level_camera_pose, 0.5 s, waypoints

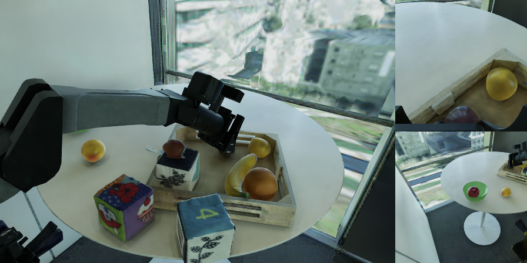R 85 374 566, 61 56 56, 68 0 -74, 53. Camera 402, 1 50 87, 100 -3 0
R521594392561556556568500426053

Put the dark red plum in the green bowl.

R521593392561556556568500426037
